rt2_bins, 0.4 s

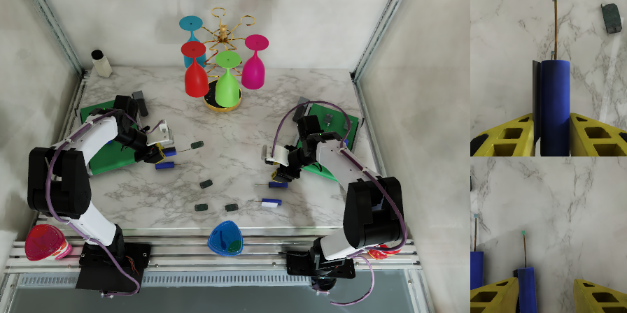R 272 -163 89, 9 52 -85, 100 -4 8, 40. L 305 204 94, 10 -52 -85, -96 -26 5, 22. Camera -175 -30 946, 49 0 -87, 4 -100 3

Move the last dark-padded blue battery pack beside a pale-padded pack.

0 127 120 118 126 128 131 146 125 155 135 130 129 186 255
